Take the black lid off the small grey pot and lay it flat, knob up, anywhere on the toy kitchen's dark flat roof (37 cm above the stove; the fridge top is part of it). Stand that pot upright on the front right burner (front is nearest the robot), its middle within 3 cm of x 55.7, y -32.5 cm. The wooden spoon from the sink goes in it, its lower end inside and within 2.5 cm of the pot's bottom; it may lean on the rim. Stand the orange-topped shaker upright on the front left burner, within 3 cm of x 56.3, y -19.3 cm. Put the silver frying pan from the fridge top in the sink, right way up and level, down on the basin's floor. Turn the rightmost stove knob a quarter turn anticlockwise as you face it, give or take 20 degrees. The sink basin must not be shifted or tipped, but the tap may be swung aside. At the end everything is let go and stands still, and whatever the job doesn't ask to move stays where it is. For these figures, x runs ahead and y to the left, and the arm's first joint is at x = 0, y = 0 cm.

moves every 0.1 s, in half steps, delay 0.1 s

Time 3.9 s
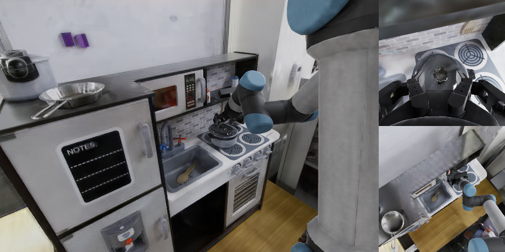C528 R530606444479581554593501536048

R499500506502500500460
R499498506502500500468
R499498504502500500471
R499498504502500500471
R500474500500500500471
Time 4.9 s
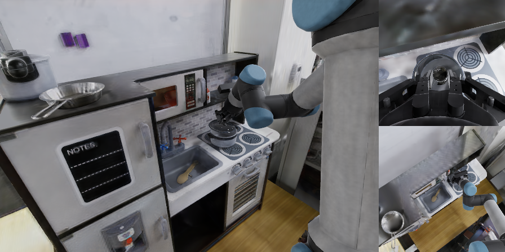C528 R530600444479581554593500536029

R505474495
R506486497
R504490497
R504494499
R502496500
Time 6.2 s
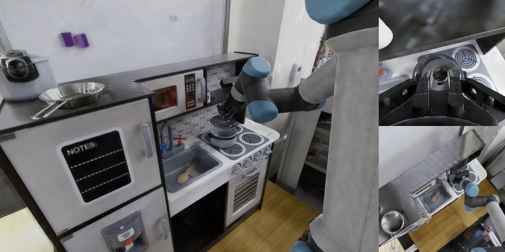C528 R534593440479581555593499536029

R577386391502500490490
R570350399502500490490
R548316426502500490490
R529294449502500490490
R516278469502500490490
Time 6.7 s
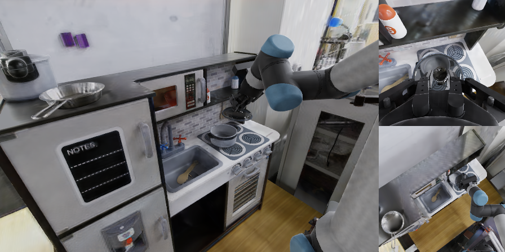C528 R543572427483581556593494536029

R508268483502500490490
R501264490502500490490
R495262495503500491490
R475278522503500491490
R456294547501500492490
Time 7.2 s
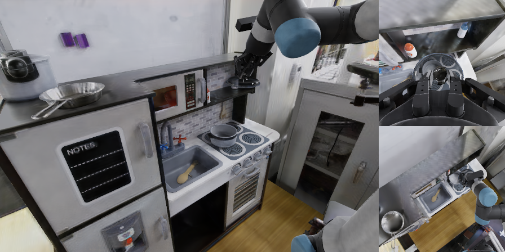C528 R544538426487581557593489536029

R426342590501500494490
R400386626
R381432653
R372464669
R381500653
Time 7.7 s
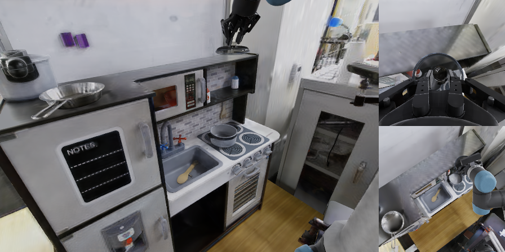C528 R532517442489581558592487536029

R395526635
R421554597
R445572567
R465570540
R479562523
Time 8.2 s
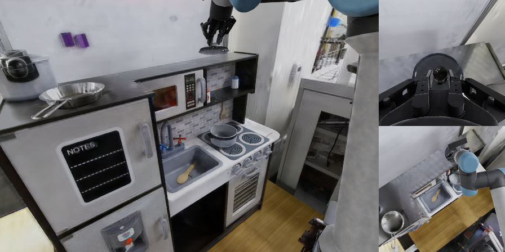C528 R519523459489581558592487536029

R488546512
R493532505
R494524501500500500521
R496518501500500500521
R496514499500500500521
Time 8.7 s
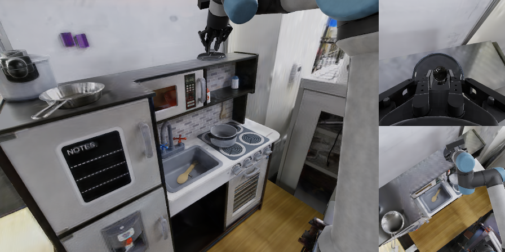C528 R518527460489581558592486536029

R498508500500500498521
R498504500500500498515
hold
hold
hold
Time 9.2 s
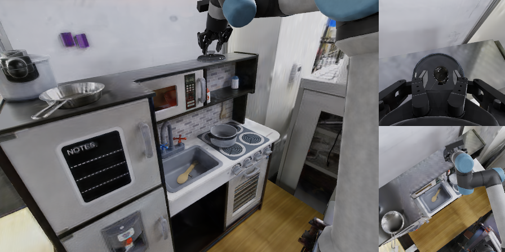C528 R518529460490581558592486536050

hold
hold
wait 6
R508478489
R517456477498502502500
R542446443498508502492
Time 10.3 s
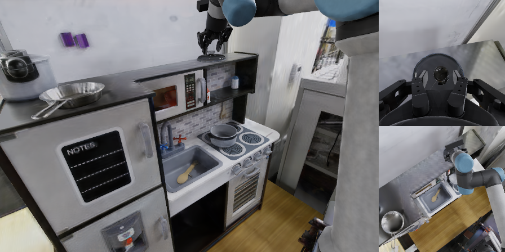C528 R518528460490581558592486536050

R566442413499514504492
R591462379497524507492
R611486352497532507490
R610536354495542509500
R603582363497550509500
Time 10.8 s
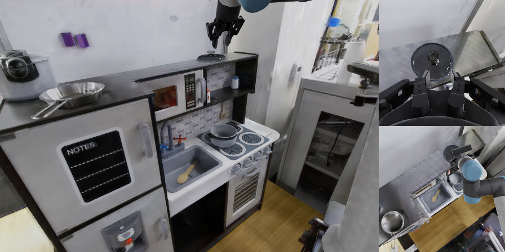C528 R529522444494582557596489526042

R579634395498554510500
R559674424499558510500
R543700447501558510500
R531716461501560510500
R524724468503558510500
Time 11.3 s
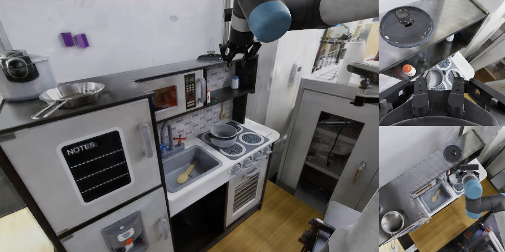C528 R539544432506582557600494498040

R518728473501558510500
R515732478501554508500
R511732480501548508500
R506722487501538506500
R501712492501528504500
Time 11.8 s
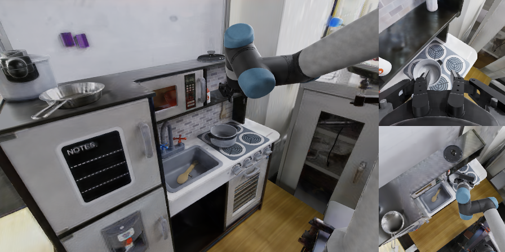C528 R541578429518582554596499470040

R499674496500518502500
R498640498500512502500
R500594498500506500500
R500558498
R501532496
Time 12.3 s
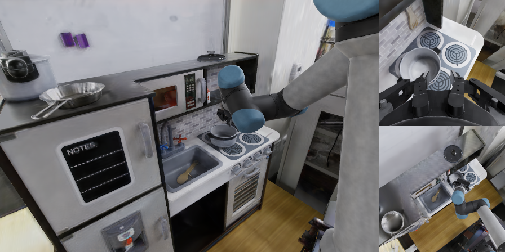C528 R541600429521582553593500463040

R501518496
R501510496
R501508496
R501506496
R499504496
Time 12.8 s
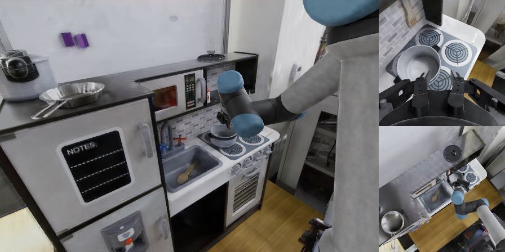C528 R541602429521582553593500463040

hold
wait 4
R507522521
R512544541
R519568558
R524584569
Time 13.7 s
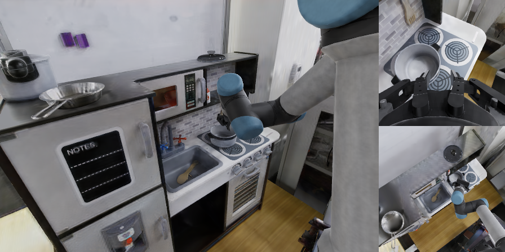C528 R542606431522582553593499463040

R524582565
R523576561
R517554544502500502460
R513536530502500502460
R507520519502500502460
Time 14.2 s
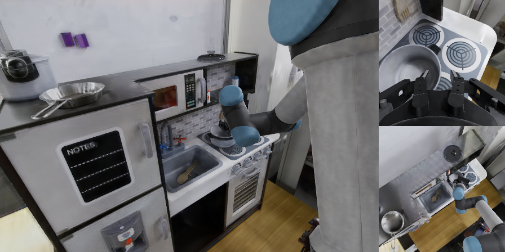C528 R545617439521582553593500463040

R504508514
R503502510500500500474
R503500508500500500490
R503500506500500500494
R503500506500500500494
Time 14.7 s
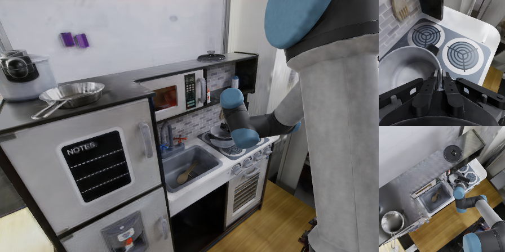C528 R545618440521582553593500463006

R505484505500500500494
R505466503
R507458503
R509450505
R509460505
R507470505
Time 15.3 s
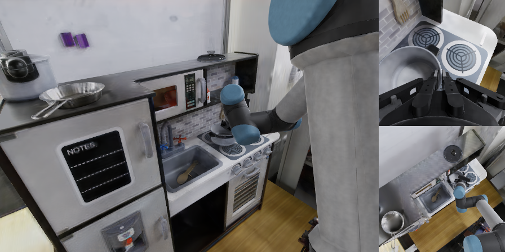C528 R546614440521582553593500463006

R505480505
R503486504
R501488504
R501490504
R501494504
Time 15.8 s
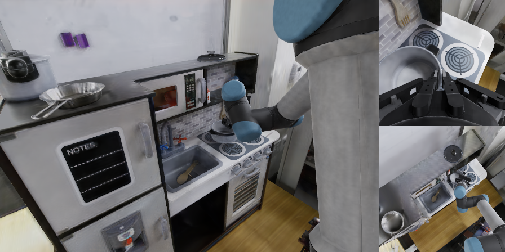C528 R546612440521582553593500463006

hold
hold
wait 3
R529502502
R557500506
R611500512
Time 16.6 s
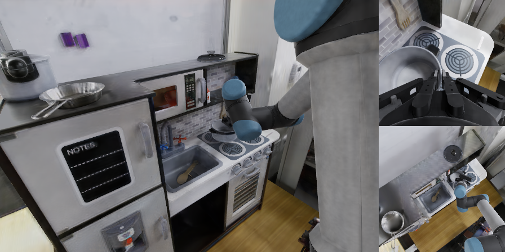C528 R548611441521582553593500463006

R656498515
R677498518
R685496517
R649516512
R614534507
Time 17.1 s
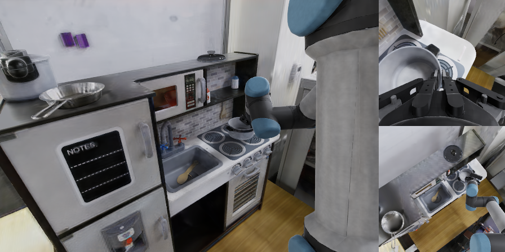C528 R571611444521582553593500463006

R571544504
R540548500
R520540497
R509530495
R503522495498500500526
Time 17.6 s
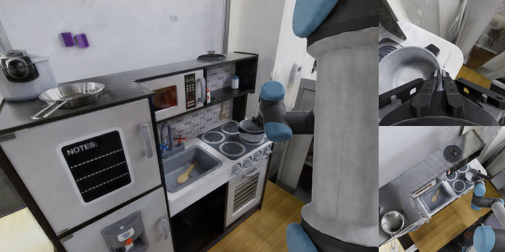C528 R580616445521582554593500463006

R501516494498500500526
R499514494498500500526
R499512494498500500526
R499510496498500500514
R499508496
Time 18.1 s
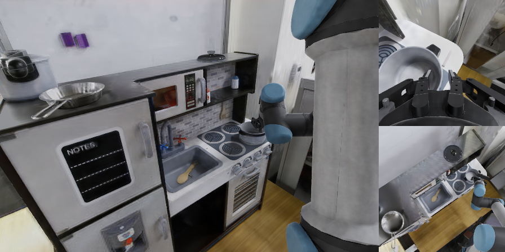C528 R580617445521582554593500463032

R499506496
R499504496
R500504498
hold
hold
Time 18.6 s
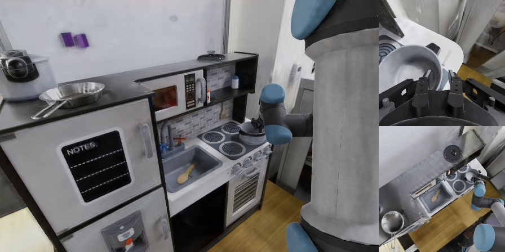C528 R580618445521582553593500463032

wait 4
R494476487
R490454471
R463430445501502504500
R438412420501502510500
R394424403503504520500
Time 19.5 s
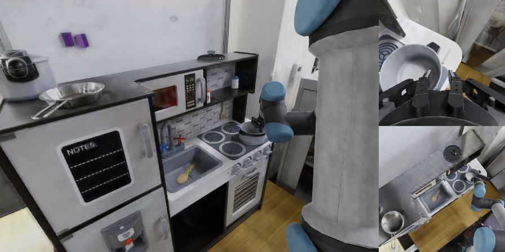C528 R578613441521583553593501463032

R358442390504506528500
R331462384505506534500
R312478380504506538500
R304492378504506540500
R300502378504506540500
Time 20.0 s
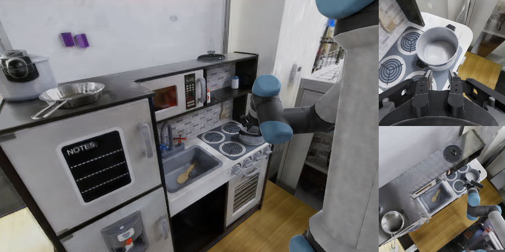C528 R555606424509584554590516460032

R298514379504506538500
R298524380503506536500
R299534384501506534500
R299544386500506530500
R299556413500506528500
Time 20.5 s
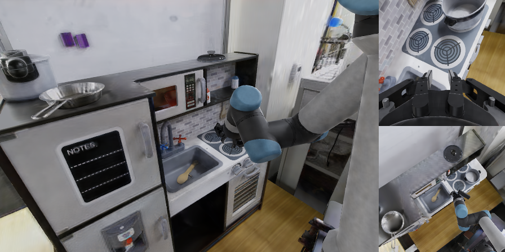C528 R525610407495584555584533457032

R299564439502504524500
R312570490501504520500
R327572534502502516500
R362560553502502512500
R391550559501502508500
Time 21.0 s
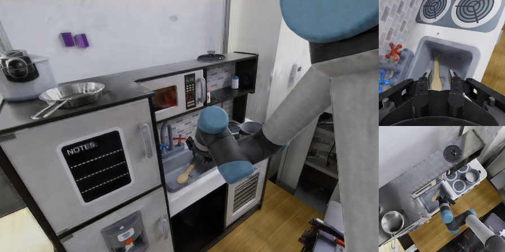C528 R497620403487583555579542455032

R428532545
R456518529
R474508516
R487502508
R493498505
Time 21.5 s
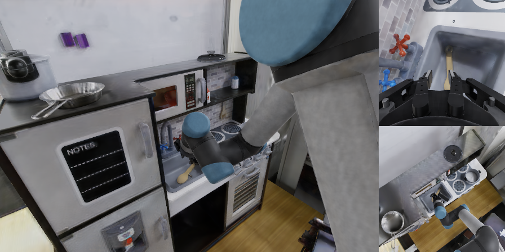C528 R489624408486583555578544455032

R494498503
R496496503
R496498501
hold
hold
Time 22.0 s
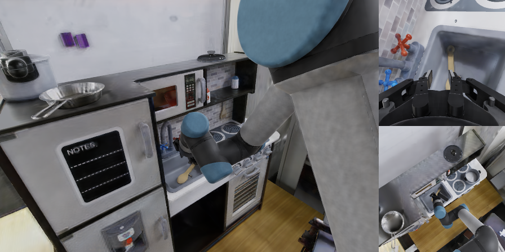C528 R488624408486582555578544455032

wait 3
R505518507492500487500
R506536515486500474500
R510566527475498453500
R512590537464498437500
R511594531465498439500
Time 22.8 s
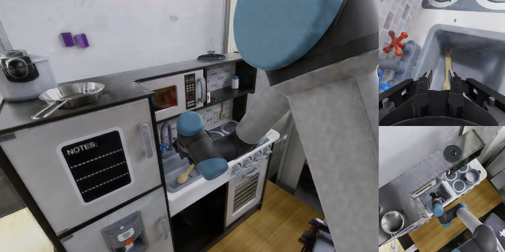C528 R489630411496587549582530452032

R507590523470498446500
R506572513478500463500
R503558506487500478500
R502538502492500487500
R502524500497500494500
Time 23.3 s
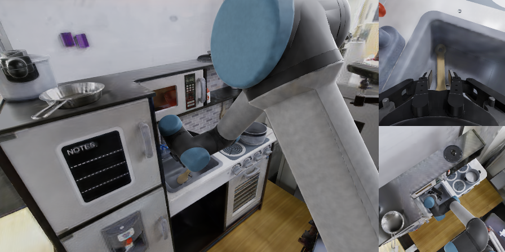C528 R490641413516591537587505450032

R500512500
R500506500
hold
hold
R500502502500500500468
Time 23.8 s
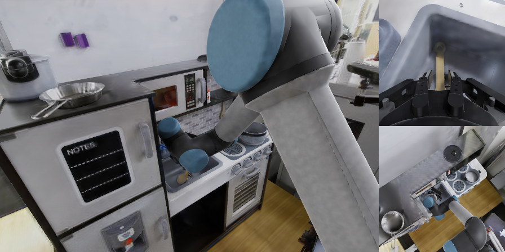C528 R490643413517591537587504450032

R500502502500500500468
R500502502500500500468
hold
R500500502500500500482
R500500500500500500484
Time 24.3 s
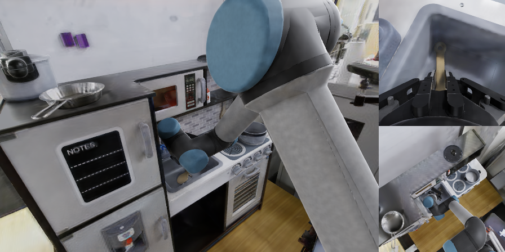C528 R490643414517591537587504450017

R500482500503500504484
R500464498505500509484
R497436496516500528490
R497412494525500543490
R497396492530500554490
R497386490533500558490
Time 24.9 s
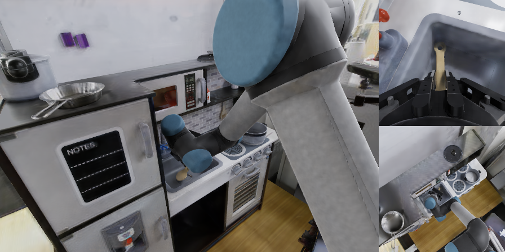C528 R489636413506590543585518451017

R499400492528500550490
R499416492522500541490
R501442494514500528490
R501464496509500517490
R501478496505500509490
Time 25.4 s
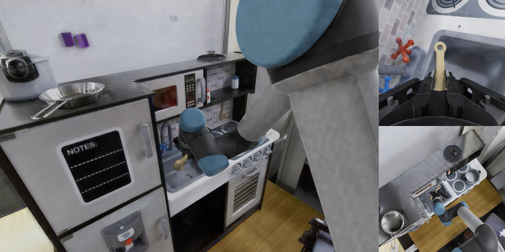C528 R489623413487583554579542455017

R504488497
R504492497
R504496497
R502496498
hold
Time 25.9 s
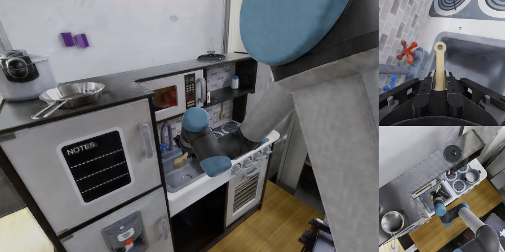C528 R489622412485582555578544455017

hold
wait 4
R518484501501500496490
R536468501503500493490
R574438509506500487490
R608414516509500480490
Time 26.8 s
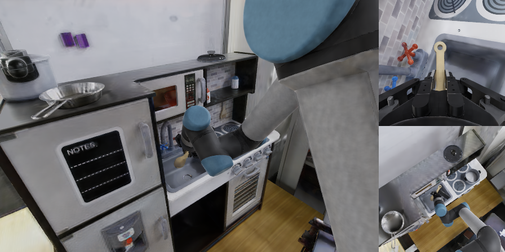C528 R491619412486582556579543456017

R639402538512500474490
R662398555515500467490
R675404573517500463490
R683410586518500459490
R688424597518500457490
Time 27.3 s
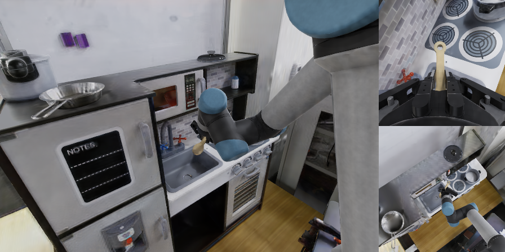C528 R513605420499579562584534459017

R690434605518500457490
R691450613518500457490
R690460621518500459490
R689472628518502459490
R689482631516502459490
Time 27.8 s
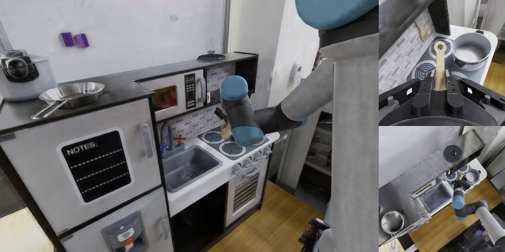C528 R542596436515571569590519461017

R676496625515502463490
R663508617515502465490
R627540590510502474490
R595568567509500480490
R559588542506500487490
